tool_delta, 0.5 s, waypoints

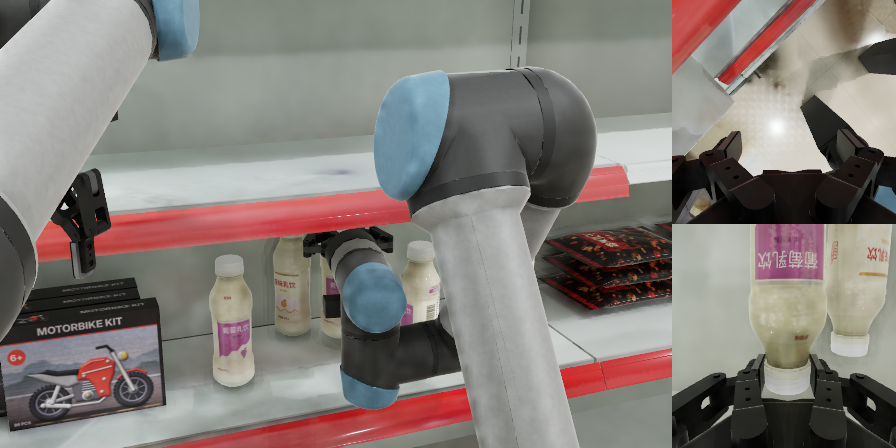R 7 418 1223, -15 2 99, -99 0 -15, 37. L -283 294 757, 1 100 -1, 93 -1 -36, 85. Camera 610, 0 32 95, 100 0 0

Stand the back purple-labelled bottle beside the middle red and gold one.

R502479370500500500463
